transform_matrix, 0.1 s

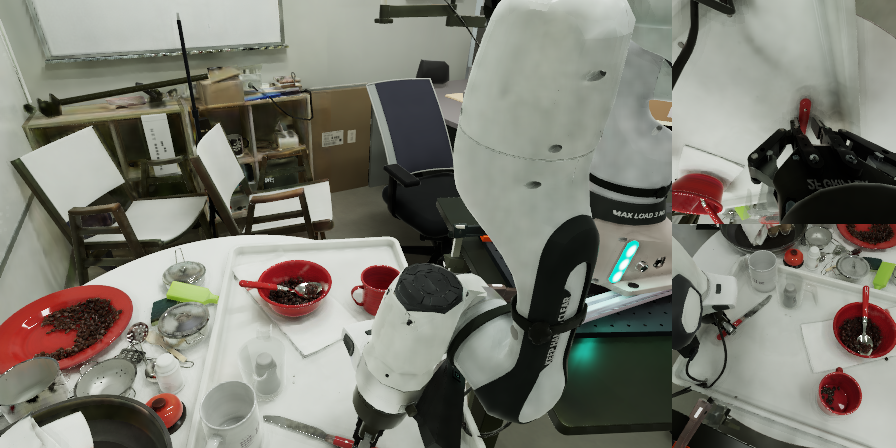R 421 205 19, 20 -7 -98, 36 93 0, 25. Camera 469 560 626, -3 -86 -51, -100 4 0
matrix: -0.911 0.363 0.195 0.421 0.355 0.932 -0.074 0.205 -0.209 0.002 -0.978 0.019; gripper: 0.025

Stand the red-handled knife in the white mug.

matrix: -0.912 0.363 0.190 0.419 0.354 0.932 -0.079 0.203 -0.206 -0.005 -0.979 0.021; gripper: 0.000
